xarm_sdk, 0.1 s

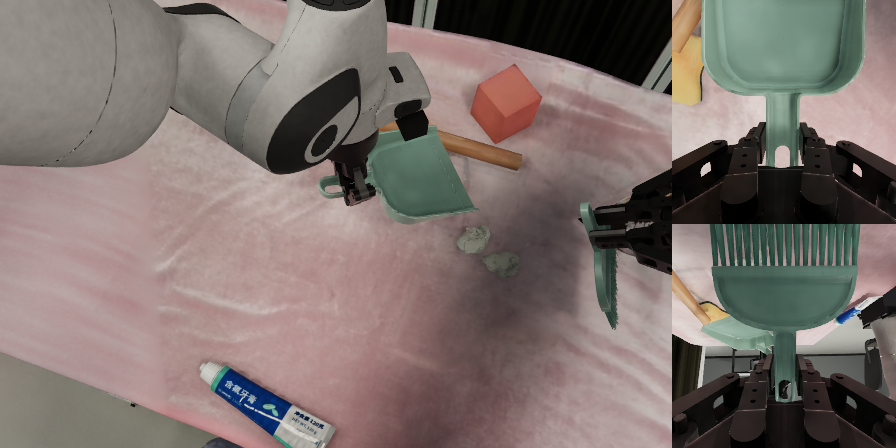R 505 -174 215, -15 86 -49, -99 -15 4, 19. L 497 126 147, 6 -3 -100, -77 -64 -3, 28. Camera 87 -14 840, 44 17 -88, 36 -93 0
right.set_servo_cartesian([504.7, -174.2, 215.5, 175.1, 60.6, -85.6])
right.set_gripper_position(189)
left.set_servo_cartesian([496.9, 125.6, 146.8, -178.5, -3.6, -50.2])
left.set_gripper_position(278)

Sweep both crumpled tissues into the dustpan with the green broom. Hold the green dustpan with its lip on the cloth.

right.set_servo_cartesian([545.9, -164.8, 216.9, 179.2, 81.7, -83.7])
right.set_gripper_position(0)
left.set_servo_cartesian([515.2, 139.2, 139.3, -180.0, -2.5, -75.8])
left.set_gripper_position(0)
